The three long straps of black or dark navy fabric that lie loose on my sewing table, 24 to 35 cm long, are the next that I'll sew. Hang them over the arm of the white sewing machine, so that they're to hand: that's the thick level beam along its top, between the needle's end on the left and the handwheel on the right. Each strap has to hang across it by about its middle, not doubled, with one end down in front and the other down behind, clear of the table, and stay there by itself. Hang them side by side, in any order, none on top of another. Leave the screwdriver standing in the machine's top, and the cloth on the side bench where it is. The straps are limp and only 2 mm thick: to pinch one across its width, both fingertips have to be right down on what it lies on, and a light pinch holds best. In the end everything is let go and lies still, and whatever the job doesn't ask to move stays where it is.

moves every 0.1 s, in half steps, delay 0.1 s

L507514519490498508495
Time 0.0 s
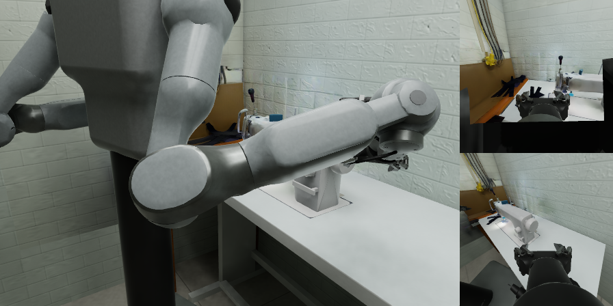C518 R581569433519559578597501475090e480547354 L472567555569529566570497429089e358546445

L516530535482494515495
L525528551480492518490
L528534554476494520492e507536650
L523516540487496511495e470506646
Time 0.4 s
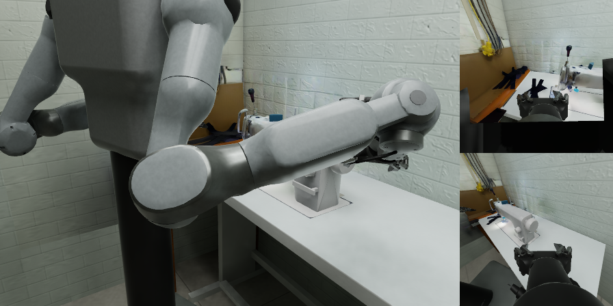C518 R581569433519559578597501475090e480547354 L474574562562546564574494433081e363552456

L518522539488498516492
L524542541476496520493
L515524544487498518495e482448683
L515528544486496519492e514452651
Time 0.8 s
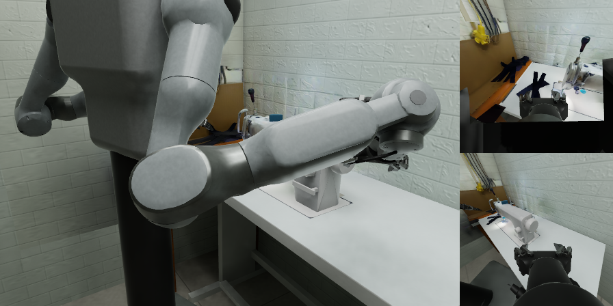C518 R581569433519559578597501475090e480547354 L479580571554561558577494436072e358547496

L521542546478494521493
L517522545488496516495
L514528543485496517492e540458597
L519544542476494520493e556442616
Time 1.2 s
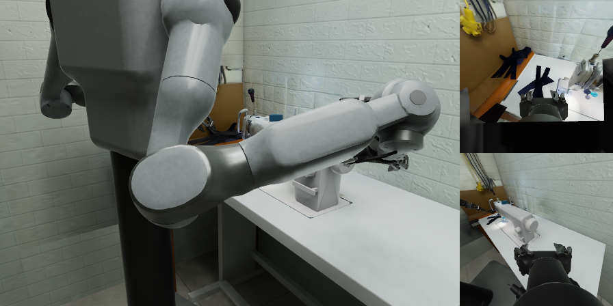C518 R581569433519559578597501475090e480547354 L482586577545574551579494439064e363541517

L511522547488494516495
L511532540485494517494
L517552529476494520494e567454575
L510532534486494515500
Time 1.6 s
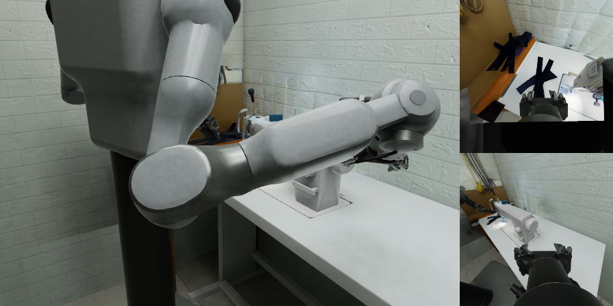C518 R581569433519559578597501475090e480547354 L486594583533586540582495443056e373533533

L505528531490494513500
L510538515484496514500e548466541
L509534520487496513500e553460544
L503524523493496512500
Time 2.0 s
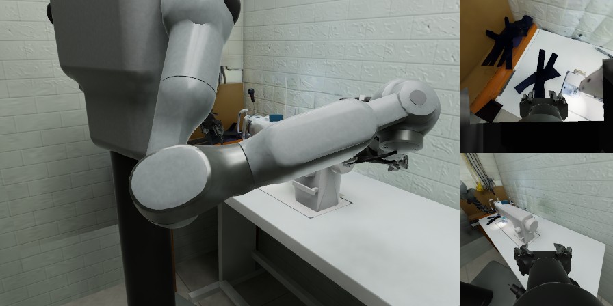C518 R581569433519559578597501475090e480547354 L488601587522593530585497447053e384525543

L504524512492496509500
L505520508493496508500
L501516510494498506500e524472522
L500514507494498506500e523470521
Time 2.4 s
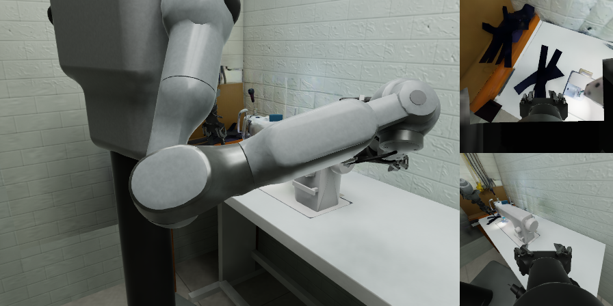C518 R581569433519559578597501475090e480547354 L489606588517595525586498448053e391522547

L501512510497498505500
L503514507497498505500
L502514504495498504500e523476516
L500508504e514474516
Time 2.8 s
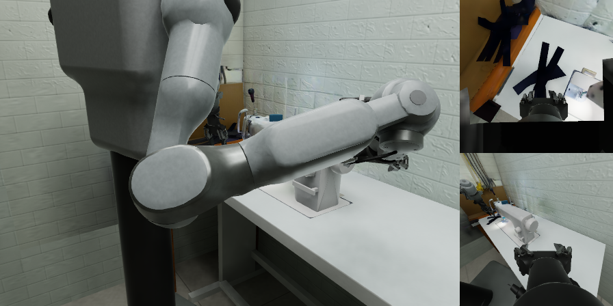C518 R581569433519559578597501475090e480547354 L490608589514596522586499449053e394519550

L498500508
hold
hold
hold
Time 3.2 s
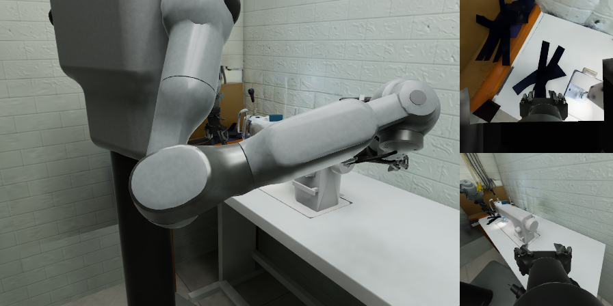C518 R581569433519559578597501475090e480547354 L490609589513597522586500450053e396516551

L499506502
L500512500
L500512500e510480511
L500516496e512474514
L499512502501498503500
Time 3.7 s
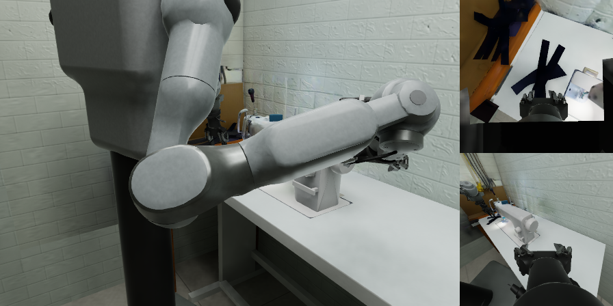C518 R581569433519559578597501475090e480547354 L490611589514597522587499450053e397515552

L499512502
L501512498
L499514497e508480510
L500516496e510474511
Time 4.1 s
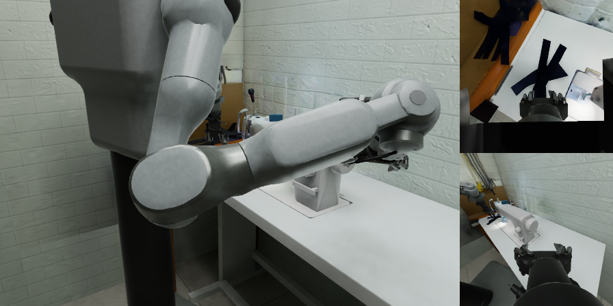C518 R581569433519559578597501475090e480547354 L490614589513597522587499451053e398513553

L499512502
L502514501500498500500
L501510498
L500510496e508484507
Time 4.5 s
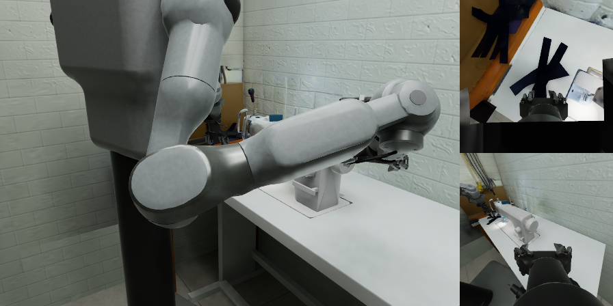C518 R581569433519559578597501475090e480547354 L490615589512597522588500452053e400510554

L499510497e509478508
L499506502
L500506500
L501506498
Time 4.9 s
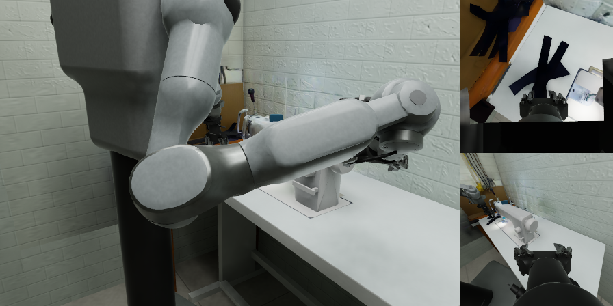C518 R581569433519559578597501475090e480547354 L490617589512597522588500452053e401508555

L501508498e509486505
L501510498e512482507
L501506503
L499508502
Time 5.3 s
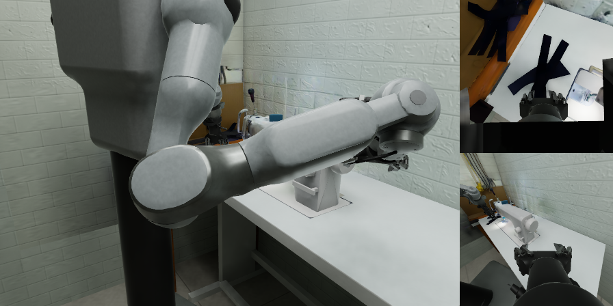C518 R581569433519559578597501475090e480547354 L490618589512597522588500452053e403506556

L500500500
L500500500
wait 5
L498502499500500500495
L498504499500500500495
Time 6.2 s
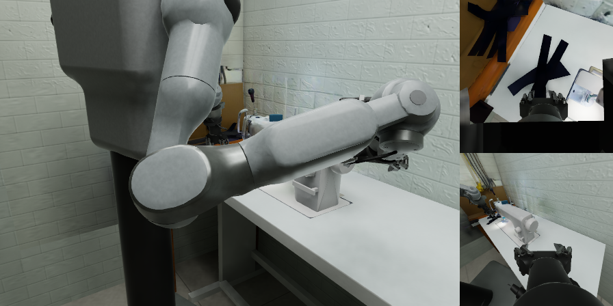C518 R581569433519559578597501475090e480547354 L490618589512597522588500452052e403505556

L500504500500500500495e507486504
L501502498500500500495e507486504
L499502497500500500495
L500502496500500500495
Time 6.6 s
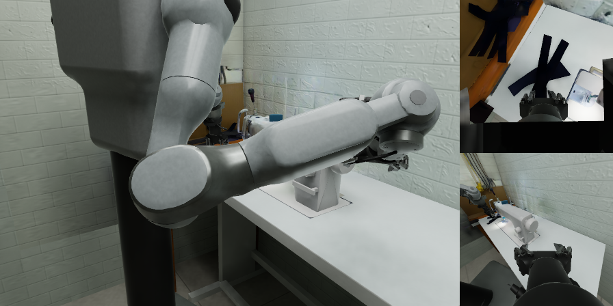C518 R581569433519559578597501475090e480547354 L490618590512597523588500452046e404504556

L500504496500500500495
L500504496500500500495
L500502496500502500495
L501502494498502499495
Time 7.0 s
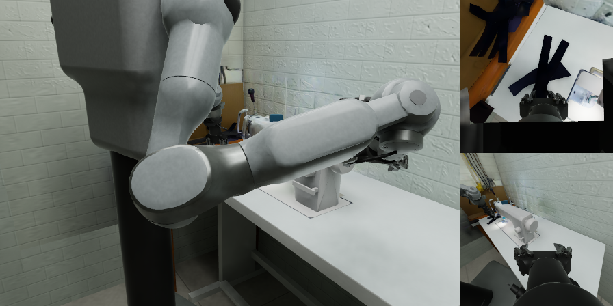C518 R581569433519559578597501475090e480547354 L490618590512597523588501452040e404504556

L501502494498500499495
L499504495498500499495
L499504495500500500495
L500502496500500500495
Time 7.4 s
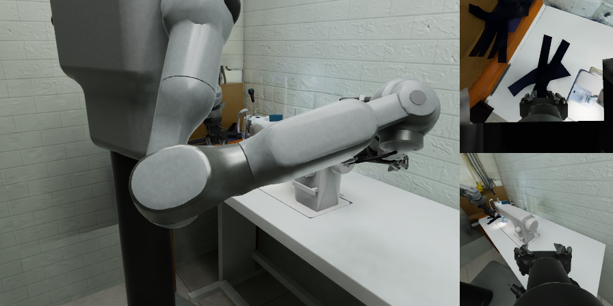C518 R581569433519559578597501475090e480547354 L491618590513597523588500452038e404504556

L499502495500500500508
L499504497
hold
hold
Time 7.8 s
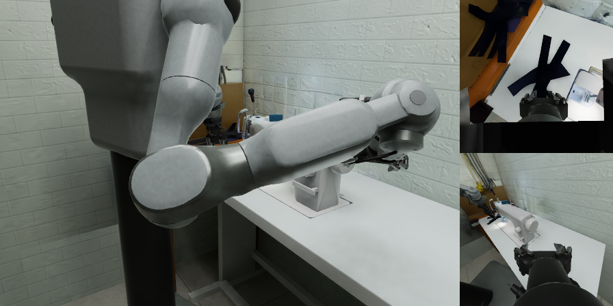C518 R581569433519559578597501475090e480547354 L491618589513596523588500452038e403504556

hold
L497494501
L496486502
L498462503509500494500
L502438508519500488500
L506428506526500483500
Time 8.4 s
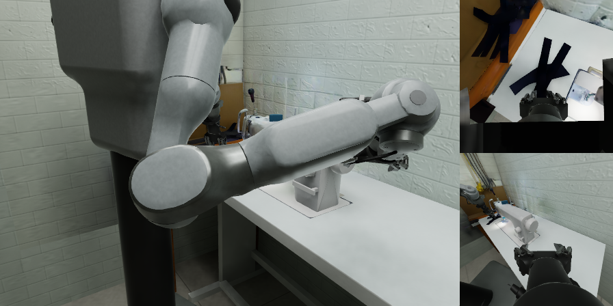C518 R581569433519559578597501475090e480547354 L489615589515595527588500452038e400503557

L511428502530502478500
L508448498530502478500
L507466500531502479500
L505492496528502482500
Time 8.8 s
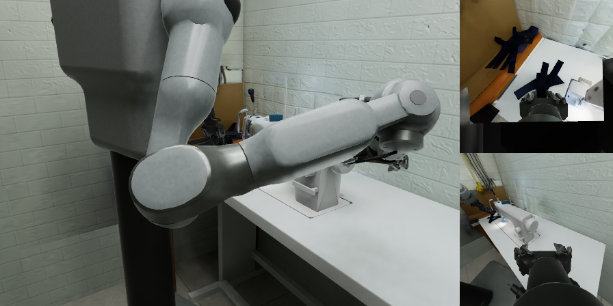C518 R581569433519559578597501475090e480547354 L491603591528584546587498452038e390500556

L499508497524500484500
L498508499512500491514
L498504499502500497511
L502492508501498498507
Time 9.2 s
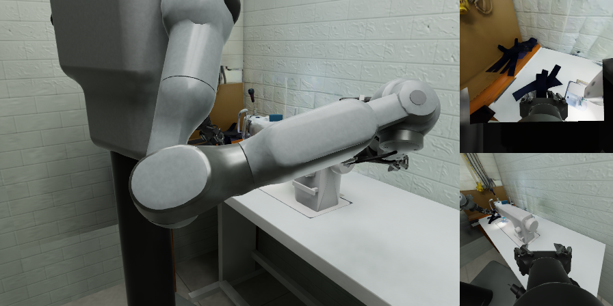C518 R581569433519559578597501475090e480547354 L491604590535575556587496450045e386503555

L502492508
L502492508
L502492508
L506504513514502492500
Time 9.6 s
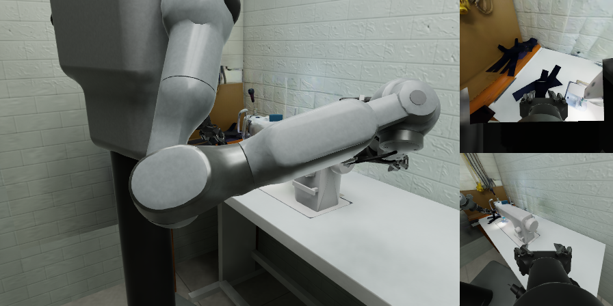C518 R581569433519559578597501475090e480547354 L491604590535575556587496451049e386504554

L509514520527504486500
L499532506528506489500
L500530504526506488500
L500520504526506488500
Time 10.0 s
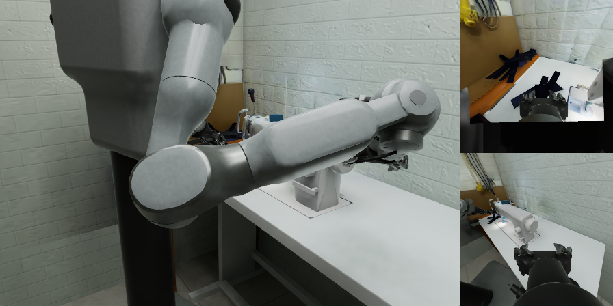C518 R581569433519559578597501475090e480547354 L493605594544559568585497448049e387508553

L496516502528504489500e501544482
L496512500516502493495e498530487
L495514497503500499495
L501500503500500500495
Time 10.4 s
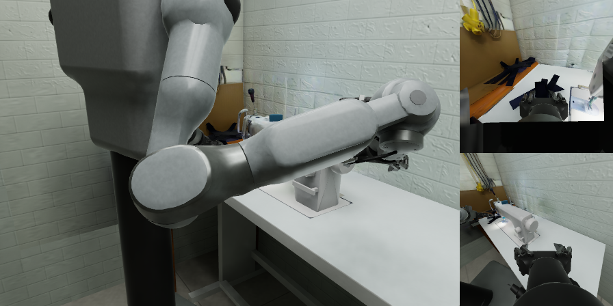C518 R581569433519559578597501475090e480547354 L493607595549546574584499445045e388514551

L502498501500500500495
L500498500500500500495
L500498500500500500495
L502498501500500500495
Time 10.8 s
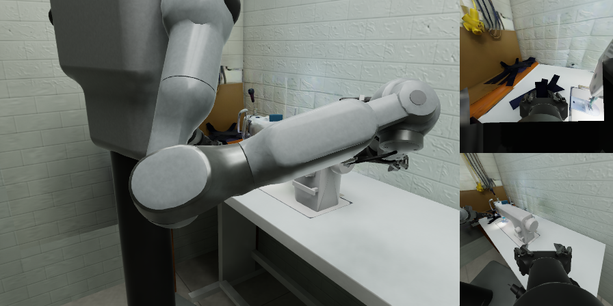C518 R581569433519559578597501475090e480547354 L493607594549546574584499445040e388514551

L500498500500500500495
L500500500500500500495
L500500500500500500495
L499500502500500500495
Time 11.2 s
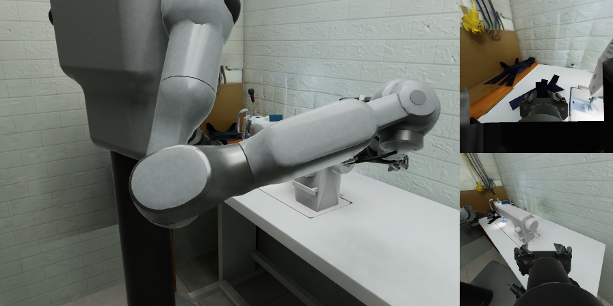C518 R581569433519559578597501475090e480547354 L493607594549546574583499445038e388514551

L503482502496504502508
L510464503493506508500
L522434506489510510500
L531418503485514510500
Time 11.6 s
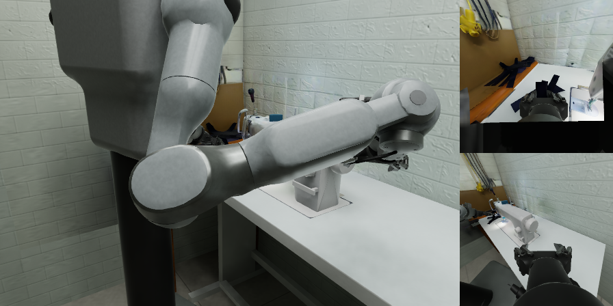C518 R581569433519559578597501475090e480547354 L494604595549551570582501442038e386509552

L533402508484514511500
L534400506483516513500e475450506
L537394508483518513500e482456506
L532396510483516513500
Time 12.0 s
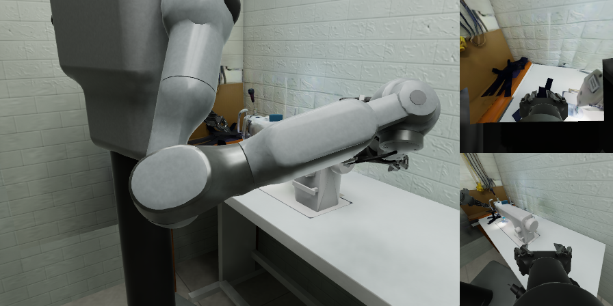C518 R581569433519559578597501475090e480547354 L499587595550566557575501433036e382498555

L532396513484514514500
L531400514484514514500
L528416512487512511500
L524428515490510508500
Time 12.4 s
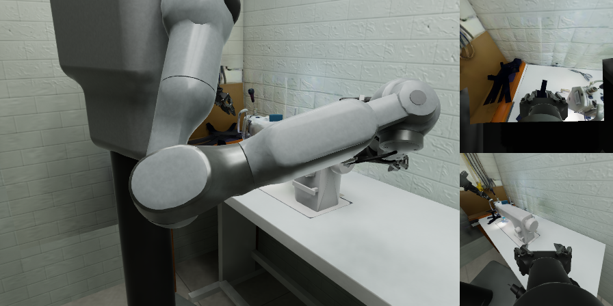C518 R581569433519559578597501475090e480547354 L504568596547578542567500425036e383489557

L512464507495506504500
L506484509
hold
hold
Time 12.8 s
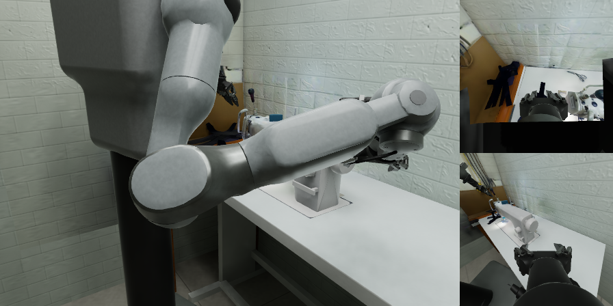C518 R581569433519559578597501475090e480547354 L507561597547580538564499423036e385485557

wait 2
L483516490506498494506
L467530478512496488500
L455548459513496487514
L455548454515496483509
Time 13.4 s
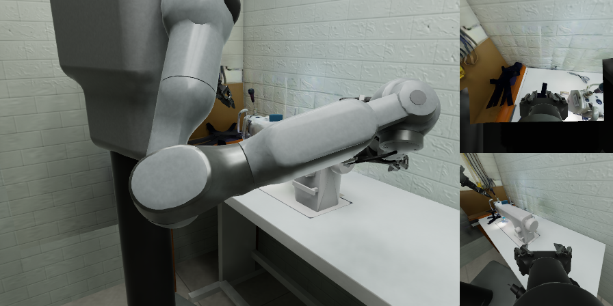C518 R581569433519559578597501475090e480547354 L501564596551573546566501425037e377488555

L455548454514498485500
L454550453514498485508
L454548456515496483509
L449554453512494484506
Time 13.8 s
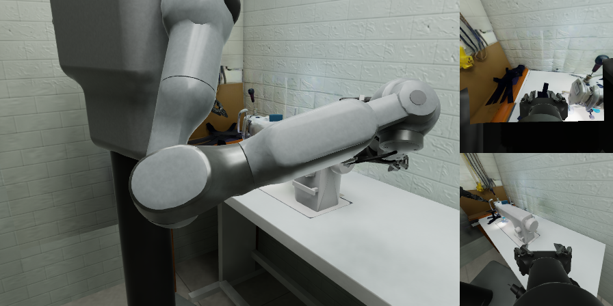C518 R581569433519559578597501475090e480547354 L492573589558559556569501428049e367493550

L457558460515494483511
L462566466516494482510
L468564471513496487506
L480564483512496488500
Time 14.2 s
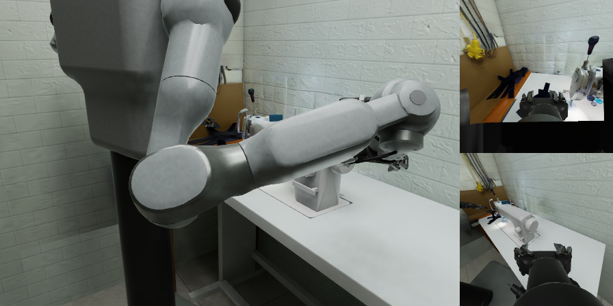C518 R581569433519559578597501475090e480547354 L485583583563544565572500430059e365500547

L491556495513496487500
L493556496511496490500
L493544500507496492500e513548489
L497530498505498496500e506536487
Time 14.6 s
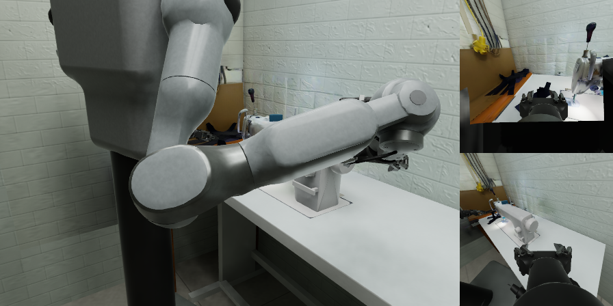C518 R581569433519559578597501475090e480547354 L484591582564533569573500432059e369507547

L497524501505496496500
L503518502504498493500
L503520502503498495500
L501518503
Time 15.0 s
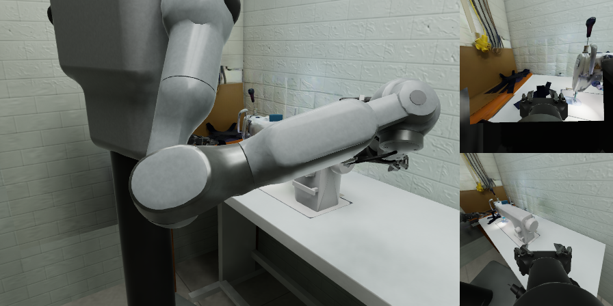C518 R581569433519559578597501475090e480547354 L484596582564528571574499433059e370513545

L503516499504498498500e501528487
L502514501505498496500e497530482
L499518502
L501508503
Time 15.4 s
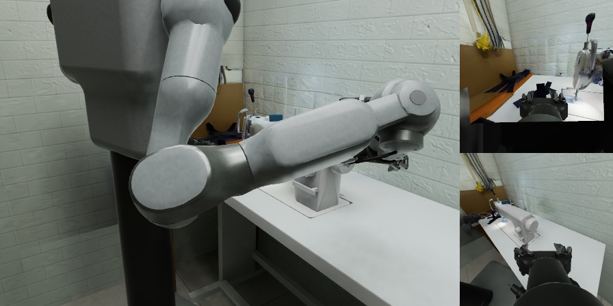C518 R581569433519559578597501475090e480547354 L484599583564525572575500434059e371517543

hold
hold
hold
L511508509499498497500
L518514520
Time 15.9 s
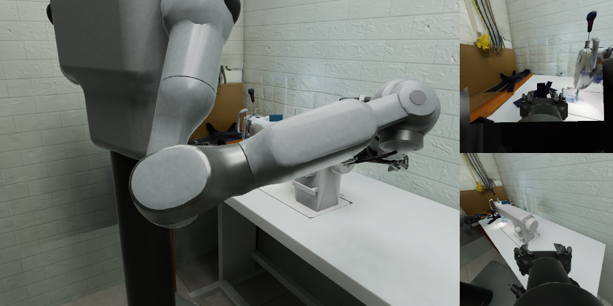C518 R581569433519559578597501475090e480547354 L485600583564525573575499434059e372519543

L518514525
L513510524e506522490
L514506523501498498500e503524488
L506508513
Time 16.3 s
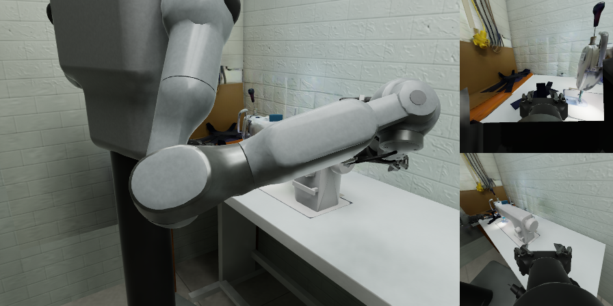C518 R581569433519559578597501475090e480547354 L489602588564524573576498435059e374522542

L506508509
L506506509500498500500
L507506511
L509506512e500516488
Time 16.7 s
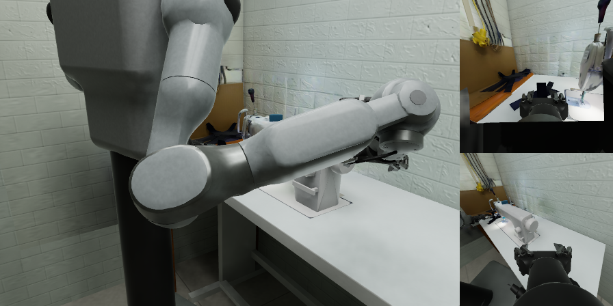C518 R581569433519559578597501475090e480547354 L490604589563524574576498435059e375524541

L508504514e498518487
L503504507500498500495
L501502503500498500495
L501502498499498502495
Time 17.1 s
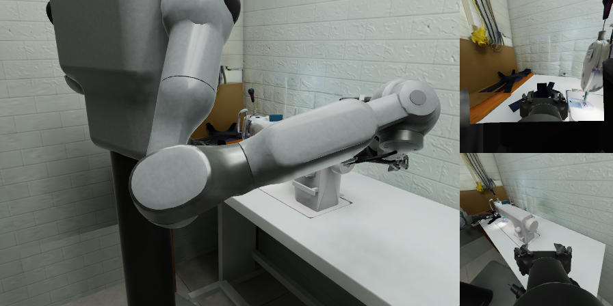C518 R581569433519559578597501475090e480547354 L491604591563524574577498436056e376526540

L498500499499500502495
L501498498500500500495
L499498502501500498495
L499500502500500500495
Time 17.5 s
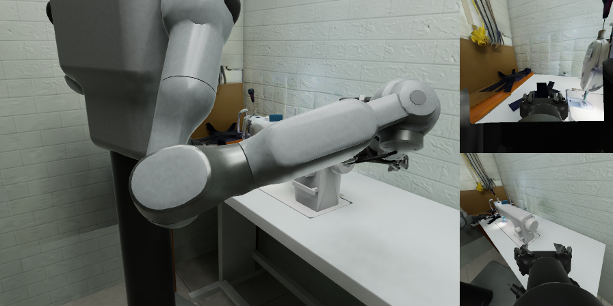C518 R581569433519559578597501475090e480547354 L491604591562524574577498436051e376526540

L500502500500500500495
L501500498500500500495
L501500498500500500495
L500500500500500500495
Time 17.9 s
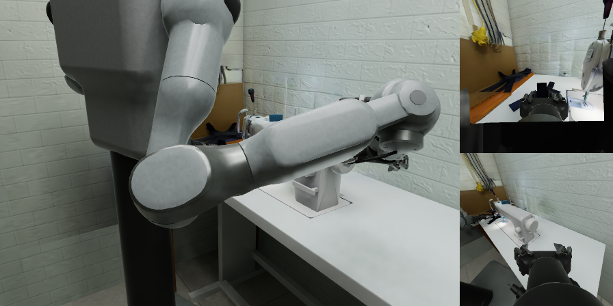C518 R581569433519559578597501475090e480547354 L491604591562524574577498436044e376526540

L500500500500500500495
L500500500500500500495
L500500500500500500495
L500500500500500500495
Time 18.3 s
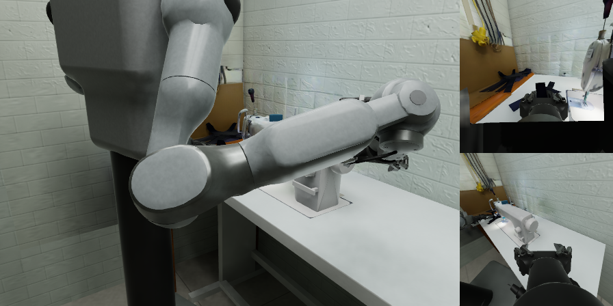C518 R581569433519559578597501475090e480547354 L491604591562524574577498436038e376526540

L500500500500500500495
L500500500500500500495
L500500500500500500508
hold
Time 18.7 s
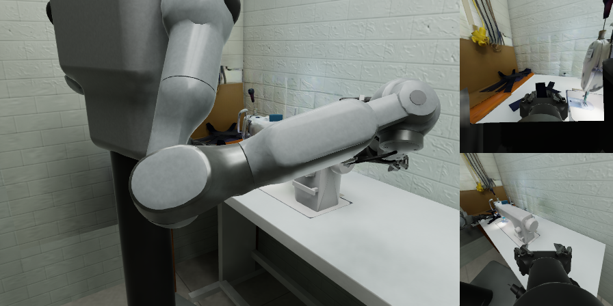C518 R581569433519559578597501475090e480547354 L491604591562524574577498436038e376526540

hold
hold
hold
L508478502493504508500
L517456506485506517500
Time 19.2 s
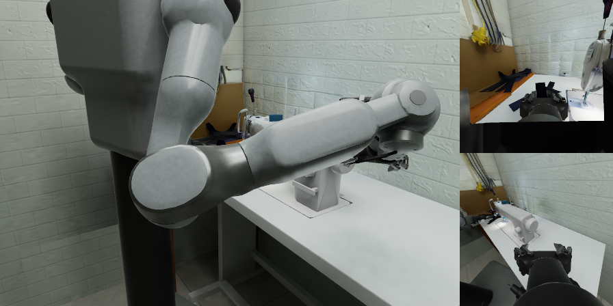C518 R581569433519559578597501475090e480547354 L491605590562528573576499435038e375523541

L528424512480510521500
L536412510476512520500
L537404513478512521500
L538404511478512521500
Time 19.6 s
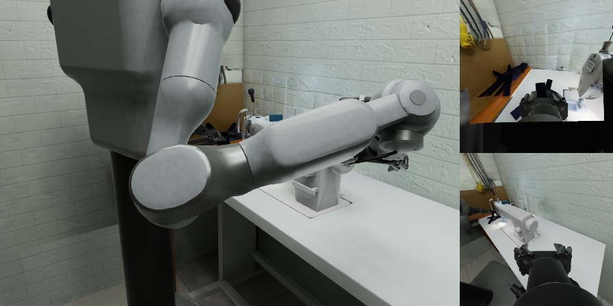C518 R581569433519559578597501475090e480547354 L495594592560549563572501431038e372513545

L537406513478512521500e509464520
L535406516479512523500e523470521
L534408518479510523500
L534408521479510523500
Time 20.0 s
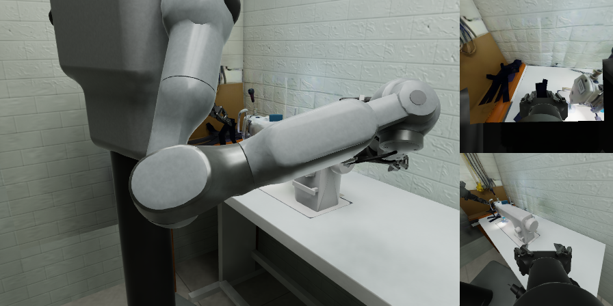C518 R581569433519559578597501475090e480547354 L501576593552572545565501424038e376502551

L530412523480508521500
L528420524480508521500e576332548
L513450524492504514500e550368530
L494476529502500508500e518436509
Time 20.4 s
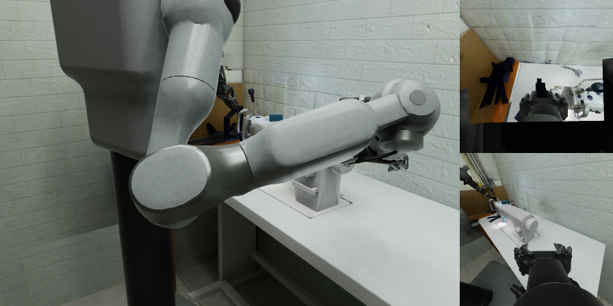C518 R581569433519559578597501475090e480547354 L507563594546583531560497420038e386488557

L491500511
hold
hold
hold
